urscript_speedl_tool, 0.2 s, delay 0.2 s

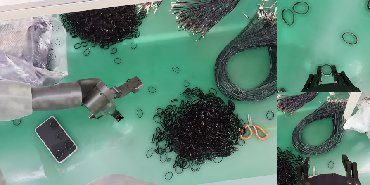R 457 683 221, 4 59 81, 100 -2 -4, 72. L -82 882 245, 12 99 10, 66 0 -75, 23. Camera 896, 0 94 35, 100 0 0

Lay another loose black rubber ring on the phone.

speedl(in_tool([0.000, 0.000, 0.000, 0.00, 0.00, 0.00]), a=5) # right
rq_move(0) # right
speedl(in_tool([-0.124, -0.041, -0.052, 0.00, 0.00, 0.00]), a=5) # left
rq_move(210) # left
